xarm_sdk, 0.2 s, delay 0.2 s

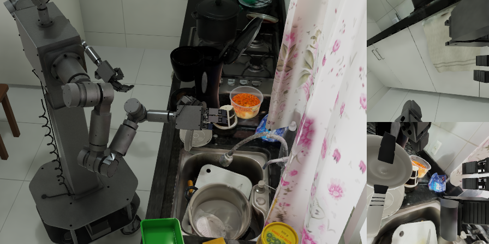R 457 -529 246, 80 37 -48, -33 93 17, 81, tips -59 -47 147, -82 -139 145, -59 -160 143, -5 -90 64. L 448 389 -170, 81 35 -47, 35 -93 -9, 122, tips -62 50 146, -92 188 127, -71 214 122, -11 105 32. Base. Head -40 50. Camera -361 -1685 1516, 38 62 -68, 86 -52 0
right.set_servo_cartesian([457.2, -528.9, 245.8, 160.7, 59.7, -177.6])
right.set_gripper_position(556)
right.move_thumb(-59.0, -47.0, 147.0)
right.move_index(-82.3, -138.8, 145.4)
right.move_middle(-59.2, -159.6, 143.3)
right.move_ring(-5.5, -89.8, 63.6)
left.set_servo_cartesian([448.0, 389.1, -170.0, -169.4, -61.3, 11.3])
left.set_gripper_position(805)
left.move_thumb(-61.9, 50.4, 146.0)
left.move_index(-92.2, 187.7, 127.4)
left.move_middle(-70.6, 214.1, 121.7)
left.move_ring(-11.1, 104.9, 32.4)
base.move(0.0, 0.0, 0.0)
head.move(-39.9, 50.0)

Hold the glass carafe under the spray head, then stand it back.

right.set_servo_cartesian([442.3, -514.5, 239.0, 160.0, 65.9, -171.4])
right.set_gripper_position(533)
right.move_thumb(-59.0, -50.0, 145.8)
right.move_index(-80.4, -135.6, 144.6)
right.move_middle(-57.4, -156.4, 142.7)
right.move_ring(-5.5, -89.9, 63.8)
left.set_servo_cartesian([448.2, 389.1, -170.0, -169.4, -61.3, 11.3])
left.set_gripper_position(817)
left.move_thumb(-61.2, 50.3, 145.8)
left.move_index(-92.3, 187.9, 127.3)
left.move_middle(-70.8, 214.5, 121.5)
left.move_ring(-11.1, 104.9, 32.3)
